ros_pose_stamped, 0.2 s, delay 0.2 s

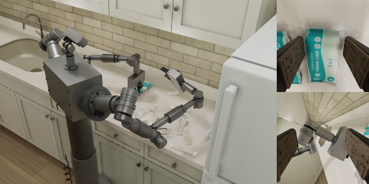R 555 -24 291, 0 100 0, 49 0 -87, 58. L 495 203 25, -1 1 -100, -94 -33 0, 47. Camera -553 -1268 1275, 48 67 -56, 81 -59 0
right_pose: {position: {x: 0.5546, y: -0.0239, z: 0.2912}, orientation: {x: -0.682, y: -0.179, z: -0.183, w: 0.685}}
right_gripper: {position: 0.0581}
left_pose: {position: {x: 0.4953, y: 0.2033, z: 0.0252}, orientation: {x: -0.815, y: 0.580, z: 0.006, w: 0.003}}
left_gripper: {position: 0.0473}

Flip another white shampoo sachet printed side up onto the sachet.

right_pose: {position: {x: 0.5523, y: -0.0210, z: 0.2895}, orientation: {x: -0.683, y: -0.181, z: -0.180, w: 0.684}}
right_gripper: {position: 0.0590}
left_pose: {position: {x: 0.4962, y: 0.2034, z: 0.0544}, orientation: {x: -0.817, y: 0.577, z: 0.003, w: 0.003}}
left_gripper: {position: 0.0470}
